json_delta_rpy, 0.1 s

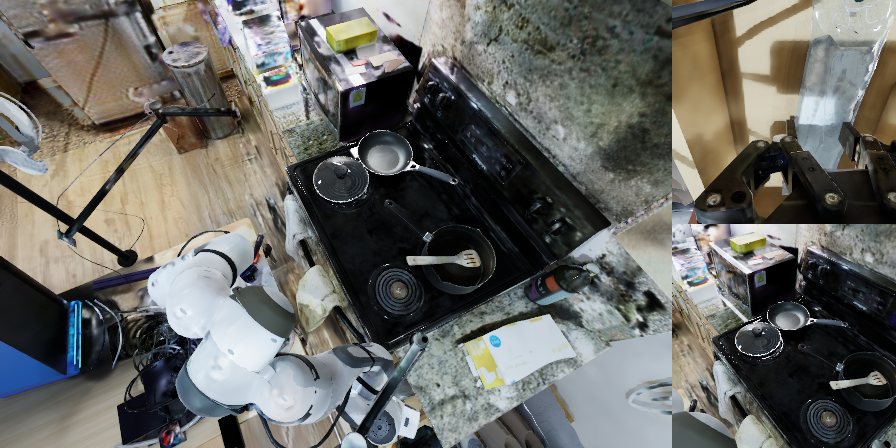R 313 -486 -93, 24 1 -97, 1 100 1, 45. Camera 178 -382 1045, 21 41 -89, 90 -45 0

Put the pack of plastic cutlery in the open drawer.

{"arm": {"position": {"x": -0.3, "y": -0.2, "z": -3.9}, "rotation": {"roll": 0.1, "pitch": -0.4, "yaw": 0.0}, "grip": 0.05}}
